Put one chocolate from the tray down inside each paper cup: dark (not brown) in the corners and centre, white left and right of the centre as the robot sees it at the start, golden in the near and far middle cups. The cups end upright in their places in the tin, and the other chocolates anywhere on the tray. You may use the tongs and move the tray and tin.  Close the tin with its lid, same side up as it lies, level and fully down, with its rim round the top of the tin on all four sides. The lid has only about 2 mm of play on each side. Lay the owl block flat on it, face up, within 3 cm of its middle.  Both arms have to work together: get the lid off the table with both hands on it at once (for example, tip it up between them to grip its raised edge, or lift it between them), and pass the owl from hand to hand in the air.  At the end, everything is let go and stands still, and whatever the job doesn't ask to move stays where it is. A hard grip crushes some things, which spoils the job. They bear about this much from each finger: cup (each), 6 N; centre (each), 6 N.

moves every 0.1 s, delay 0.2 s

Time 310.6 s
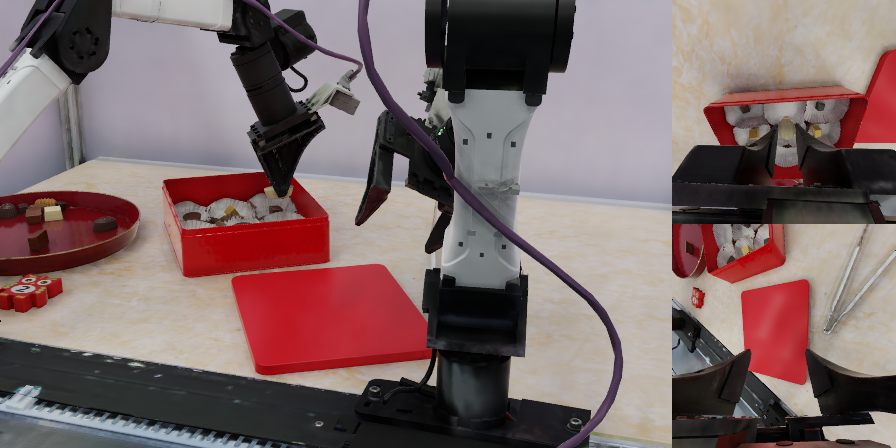C519 R511585486453568556587545519086 L477594553539592507523498403027

L501492502
L500494501
L499496500
L498497499
L499497499
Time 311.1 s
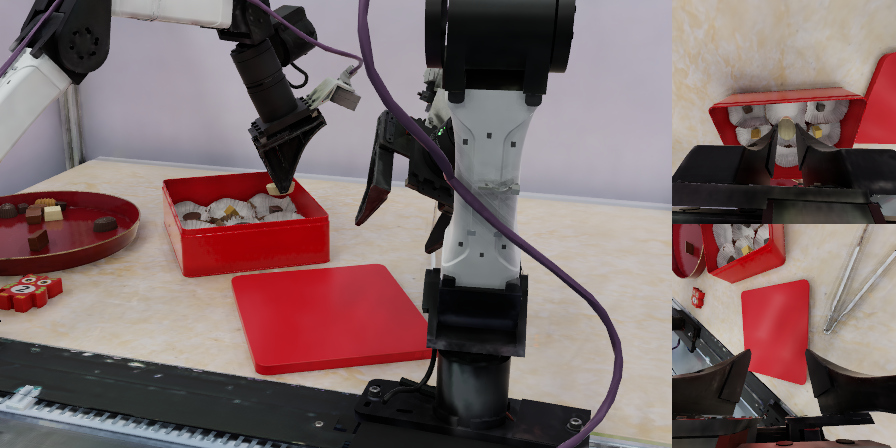C519 R511585486453568556587545519086 L478593554540591508523499403027

L499498499
hold
L498502499
L499502498
L499503498
L499502498
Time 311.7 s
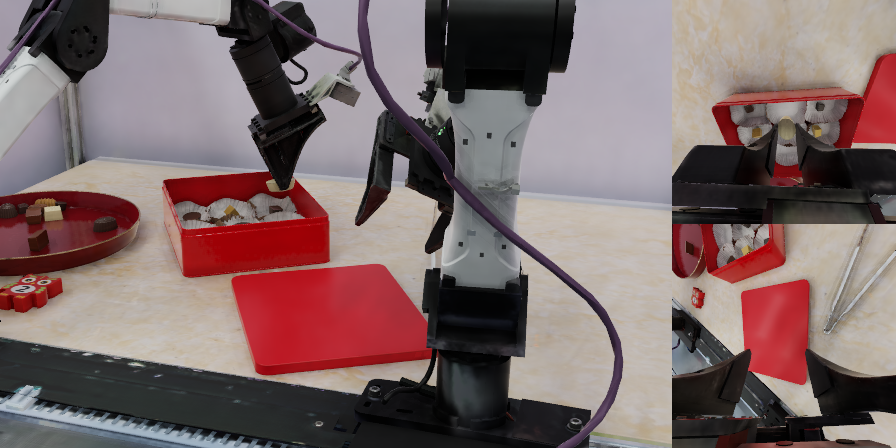C519 R511585486453568556587545519086 L478591554541591509523499403027

L498502499
L499513500
L499523501
L500529501
L503528503
L506524505
L506523506502500498490
L506524505
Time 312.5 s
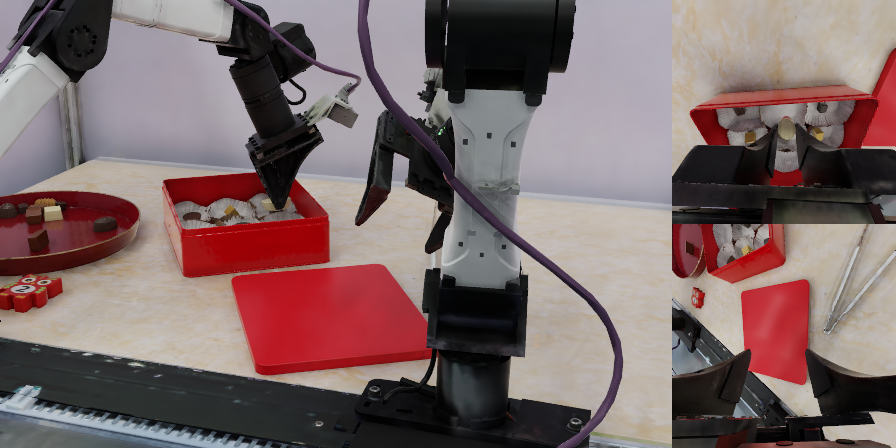C519 R511585486453568556587545519086 L477599552539592507523498403027

L505527504
L504522504
L504517504
L503512504
L503512503
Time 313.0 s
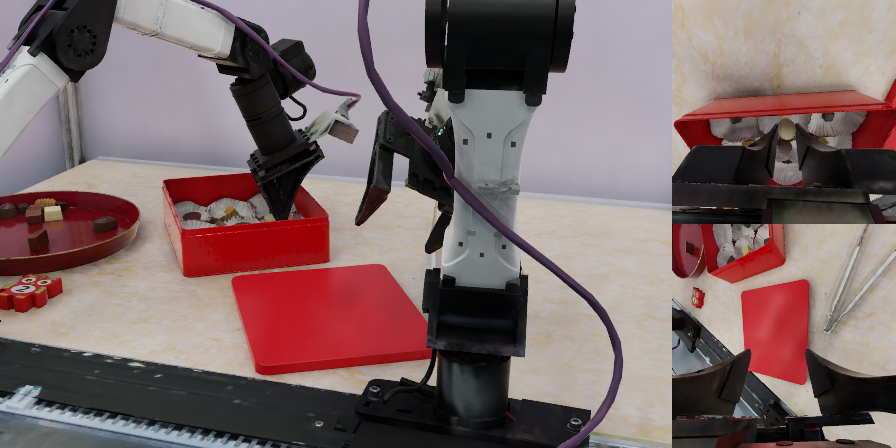C519 R511585486453568556587545519086 L478604553540591509523499403027

L502512501
L501513501
L501512501499500500514
L500512500499500501508
L499513499498500501506
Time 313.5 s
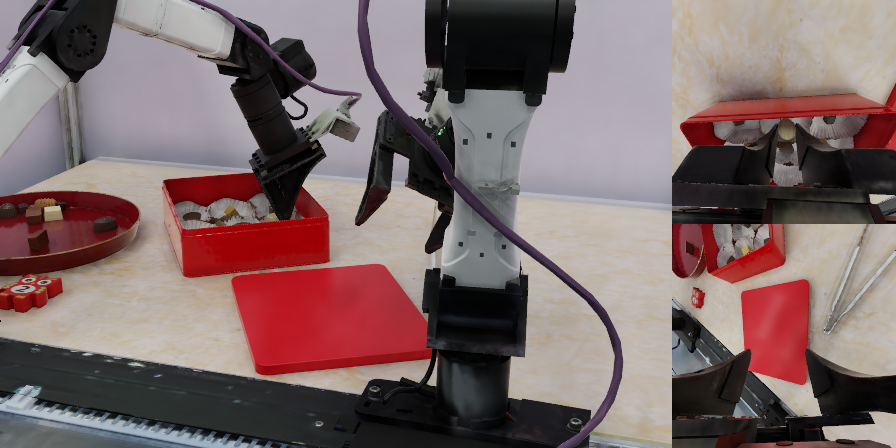C519 R511585486453568556587545519086 L478604554542590510523500403028

L498512498
L498509498
L498504498
hold
L500475500
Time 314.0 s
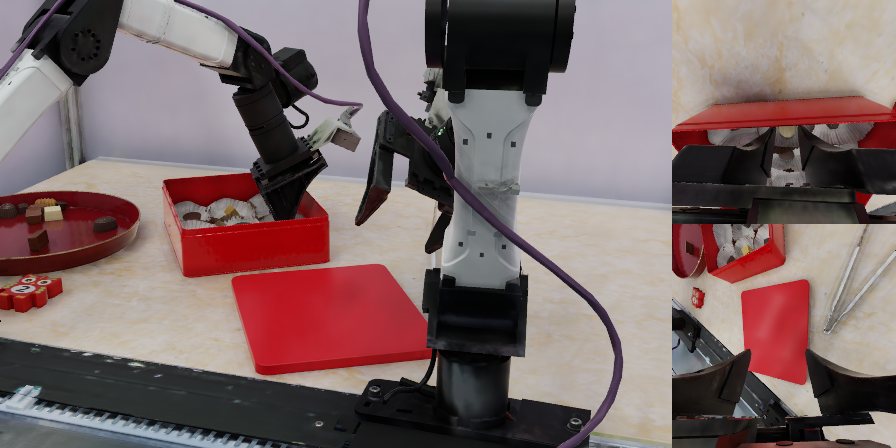C519 R511585486453568556587545519086 L478608553540591509523499403035

L501452500
L489436504500500500505
L477430506500500500505
L458451505498500503500
L447465505498500503500
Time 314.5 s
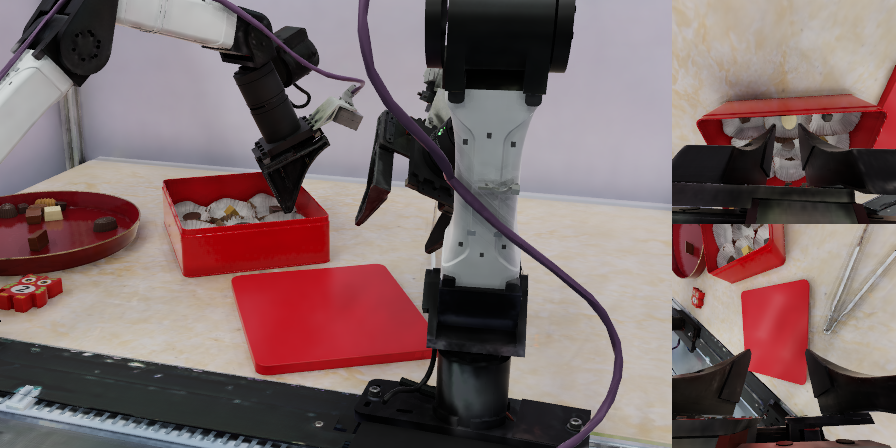C519 R511585486453568556587545519086 L479597555542590509523499403039

L446469507500500502500
L449473506
L454475507502503500500
L456478508502503500500
L456480509503503500500
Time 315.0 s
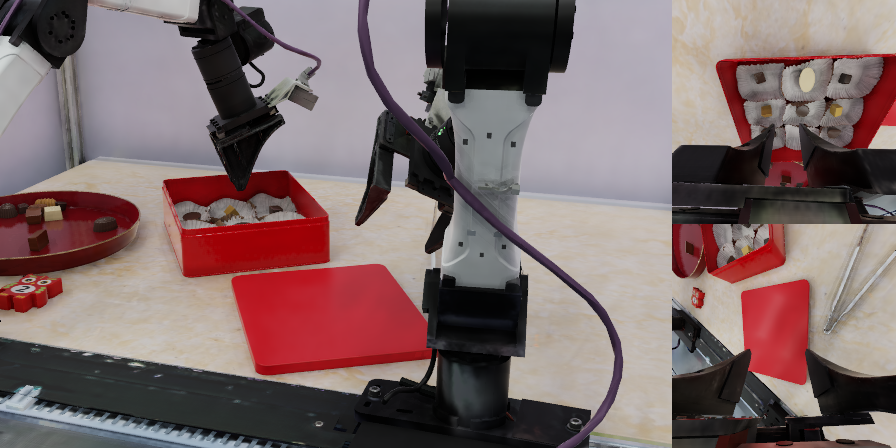C519 R511585486453568556587545519086 L458593559536593507527496404039

L454480508502503500500
L454480507502503500500
L455478509503503499500
L455479507503503499500
L455480506502504500500
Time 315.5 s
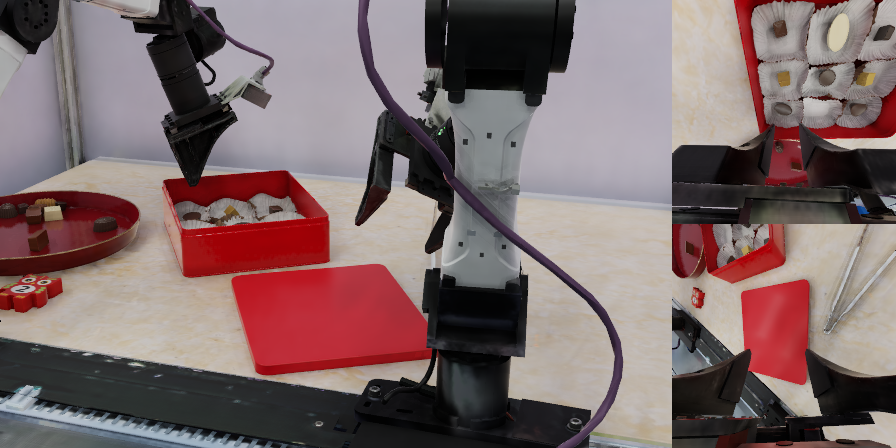C519 R511585486453568556587545519086 L439592565534594507529497404039

L455480506502504500500
L455481506502504500500
L455482504501503501500
L455481504501503501500
L455481504501504501500
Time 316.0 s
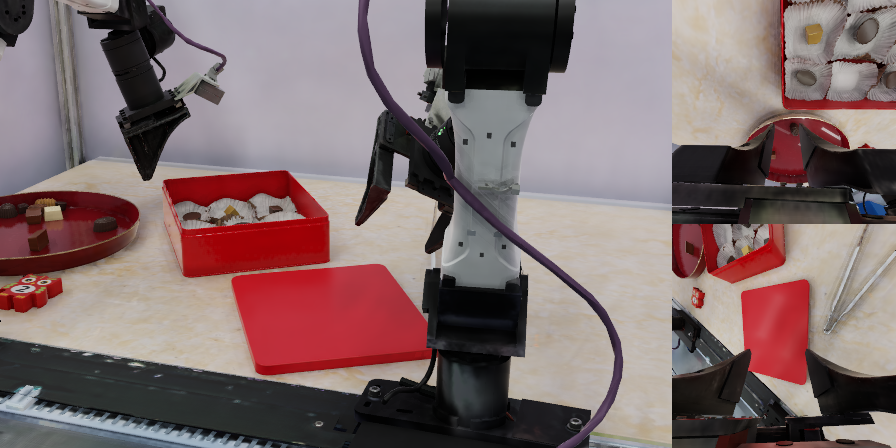C519 R511585486453568556587545519086 L420592570532595507530497405039

L456481504501504501500
L458485505502504500500
L463487506502504500500
L470490506502504500500
L477492503501504500500
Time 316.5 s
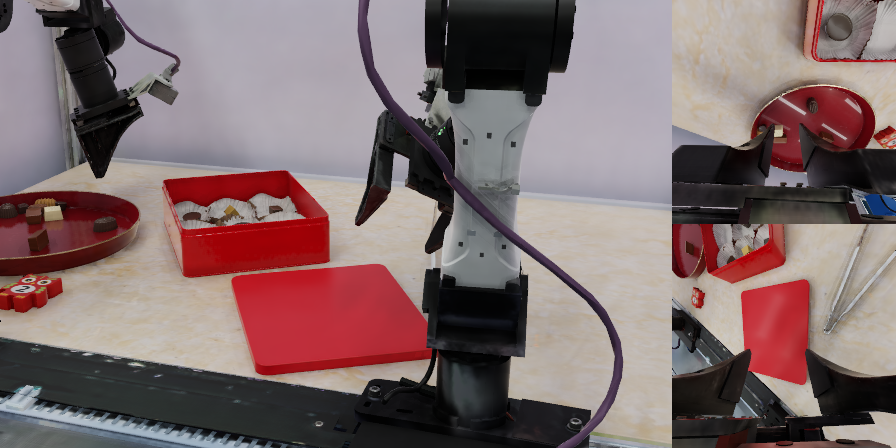C519 R511585486453568556587545519086 L404592573530595507531498405039

L487497501501504500500
L494502500500503499500
L498506498500503499500
L500509497
L499510496
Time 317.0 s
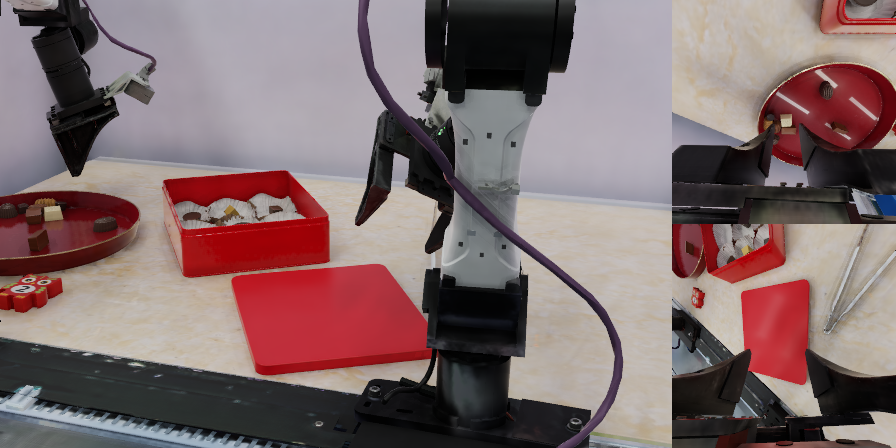C519 R511585486453568556587545519086 L398593574529595508529499404039

L499508499
L499508499
L499508499
L499506498
L500504498
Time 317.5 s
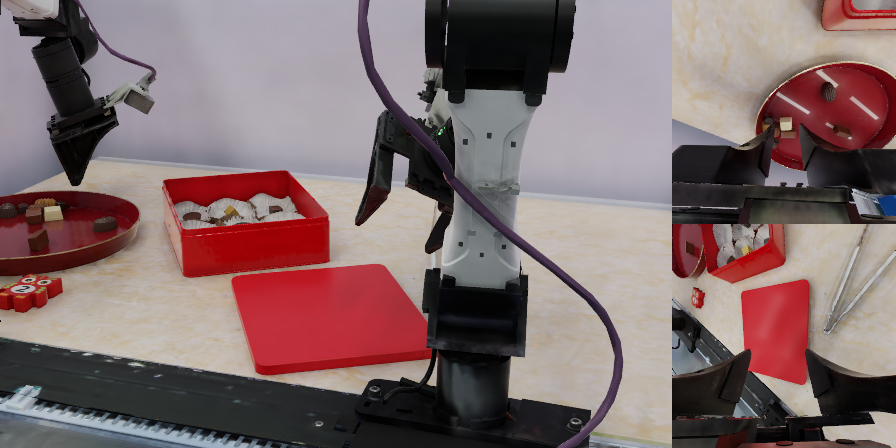C519 R511585486453568556587545519086 L398596574529595508529499404039

L500502498
L500501497
L500501497
L500501497
L500501496
L500501496
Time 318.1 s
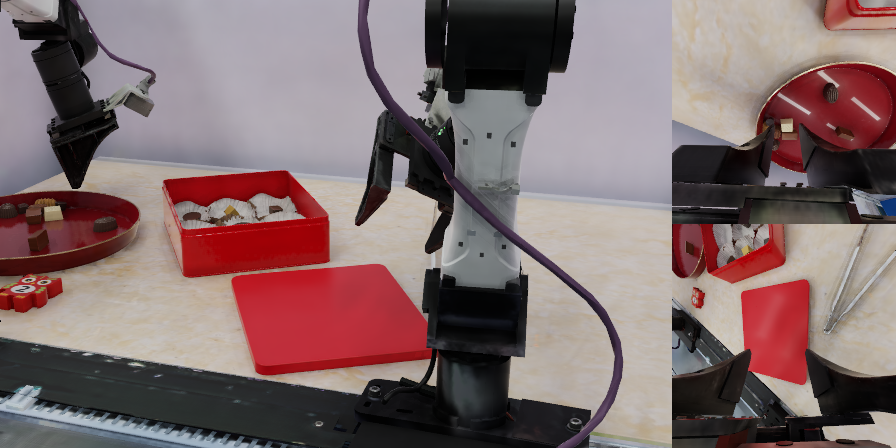C519 R511585486453568556587545519086 L398597575530595509528500404039

L500500497
L500500497
L499500498
hold
hold
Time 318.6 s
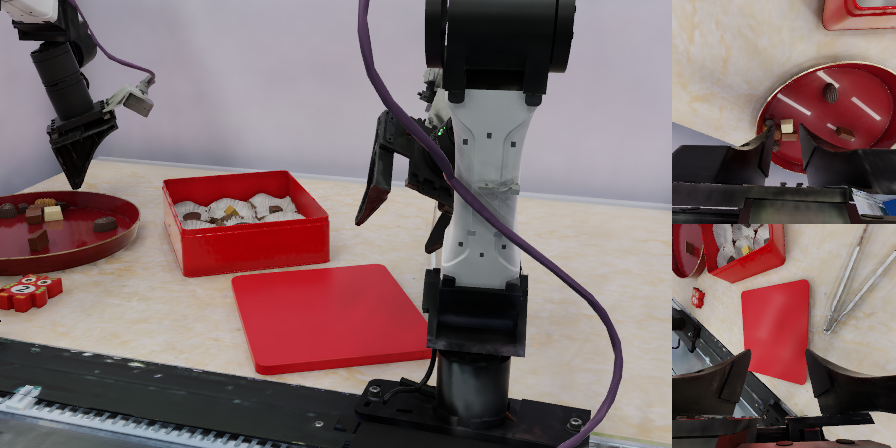C519 R511585486453568556587545519086 L398597574531595508528499404039

hold
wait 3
L500506501
L499513501
L499518500
L499520501
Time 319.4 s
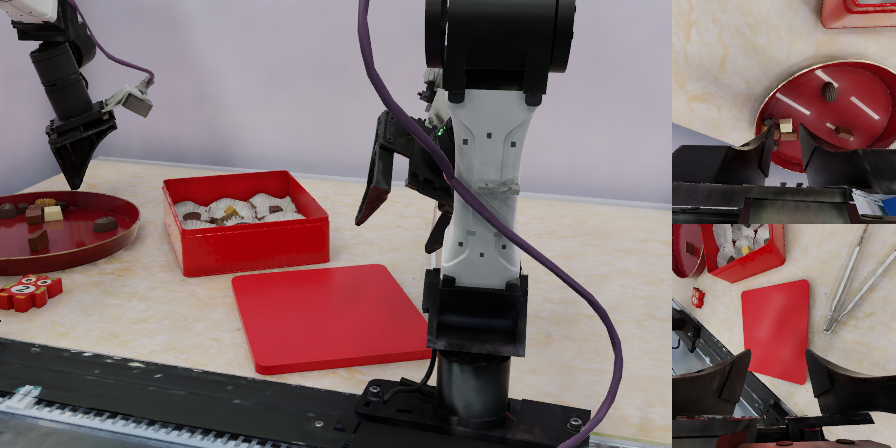C519 R511585486453568556587545519086 L397598573530595507528498404039

L499518505
L500516507
L500516508503500500500
L500516507
L501512507
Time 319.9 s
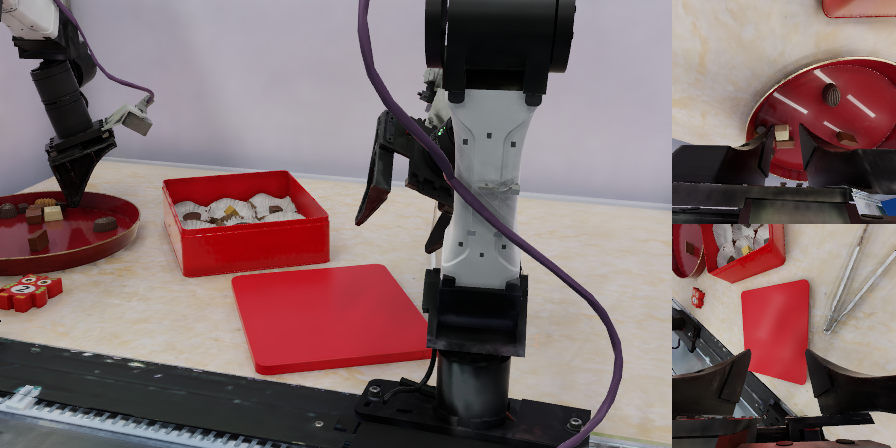C519 R511585486453568556587545519086 L397605572530595504528496404039

L501507506
L495501505503500500500
L490497503503500500500
L485497500
L482496500
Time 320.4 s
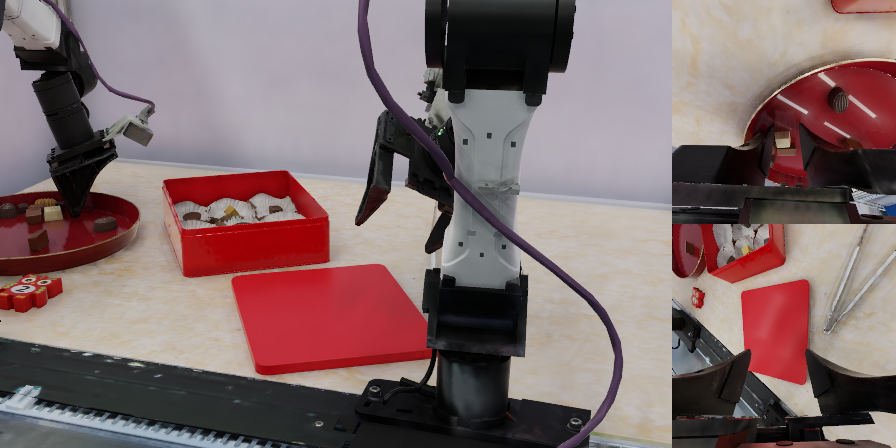C519 R511585486453568556587545519086 L396608572530595504528496404039

L483494500504501500500
L481493499504501501500
L484495500503500501500
L487497501503500502500
L492497502503500502500
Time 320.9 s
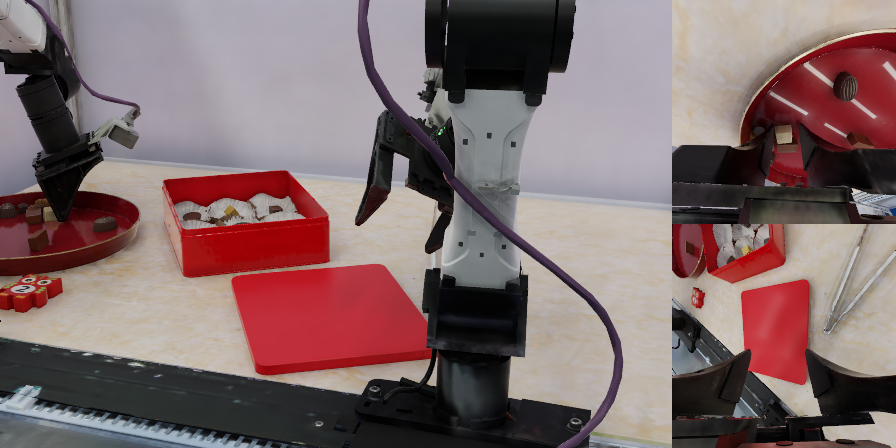C519 R511585486453568556587545519086 L391609571532595505528496404039

L495497501503500502500
L495497501502500503500
L495497501502500503500
L495497501502500503500
L495497501502500503500
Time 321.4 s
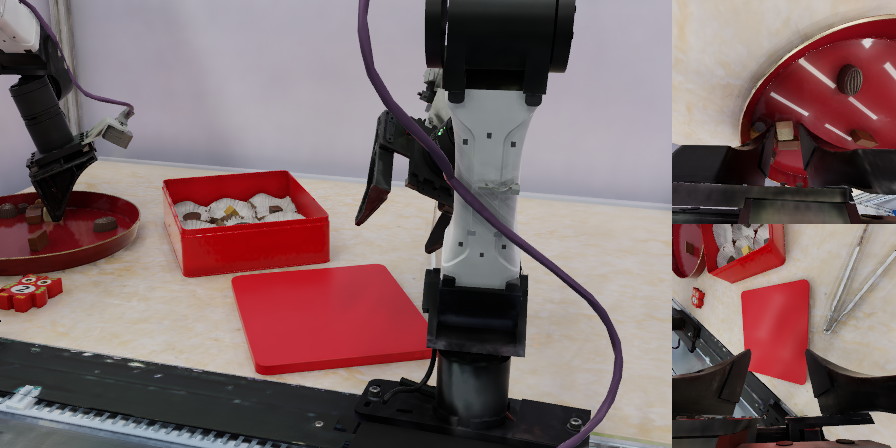C519 R511585486453568556587545519086 L390609571532594505528496404039

L495497501502500503474
L496497501502500502474
L497497501501500502480
L498497500500499501487
L498497500500499501487
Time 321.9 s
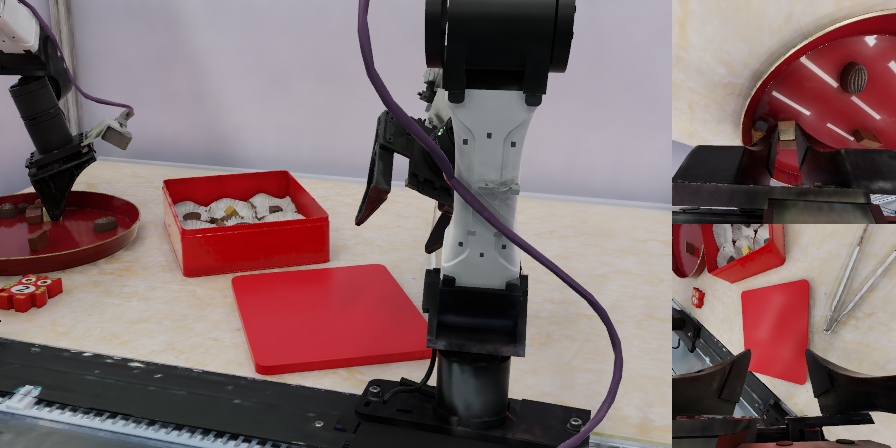C519 R511585486453568556587545519086 L389609572531595507527498404027

L499497500500499500487
L499474500
L500452500
L510433498
L520421498503500499490
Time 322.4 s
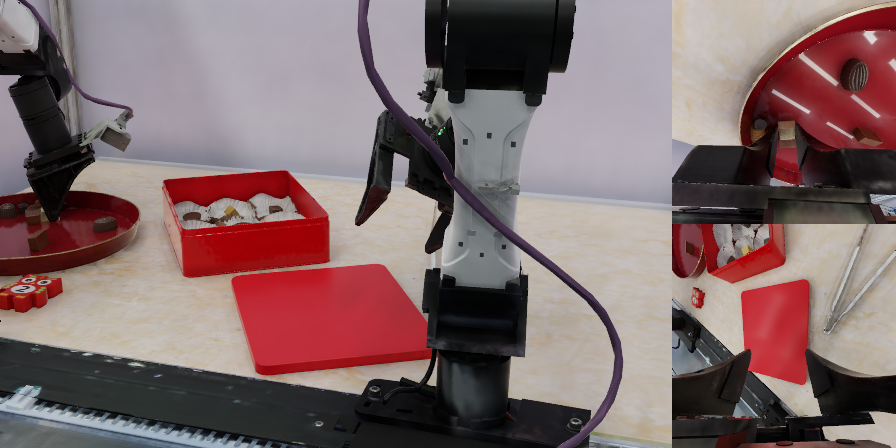C519 R511585486453568556587545519086 L388607570529596504528496404027

L534439488502499500490
L545462479
L552483474496498500490
L552495475495497501490
L548499478496495501490
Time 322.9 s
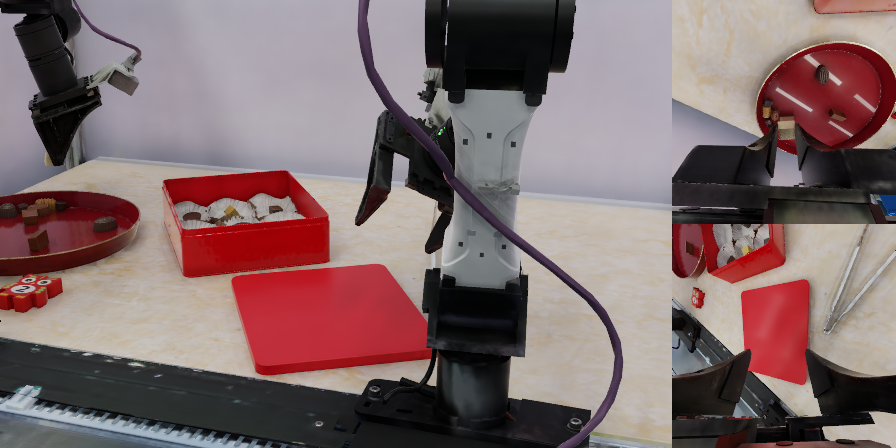C519 R511585486453568556587545519086 L397586568527596509527501404027

L546499480498494501490
L534496487500495500490
L535494489501495499490
L538494490502495499490
L545495487502495499490
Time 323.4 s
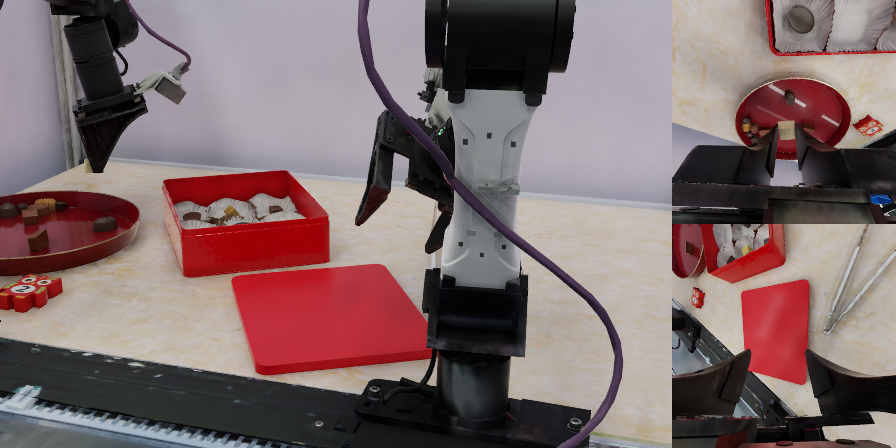C519 R511585486453568556587545519086 L413587559522597504529497404027

L538496490502496499490
L540495489502497499490
L540495490502496499490
L545495488502495499490
L538495493502496498490
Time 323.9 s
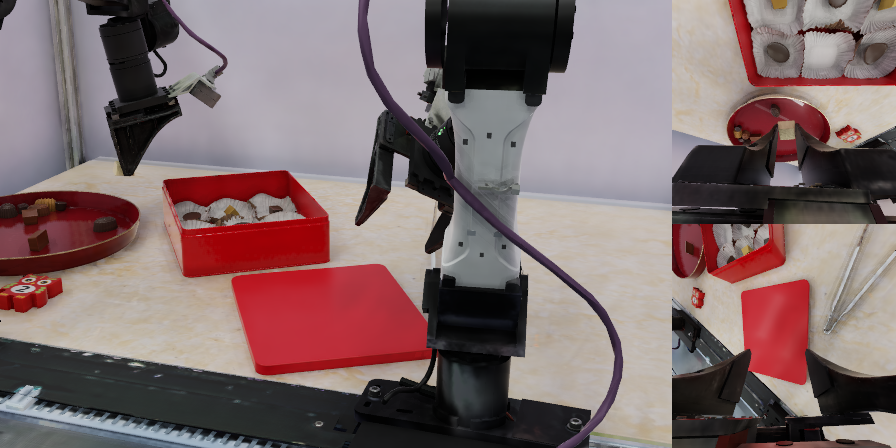C519 R511585486453568556587545519086 L425587553519598503531497405027

L542495492502496498490
L539497494502496498490
L539500493501495499490
L538504492499496500490
L531507493498497500490
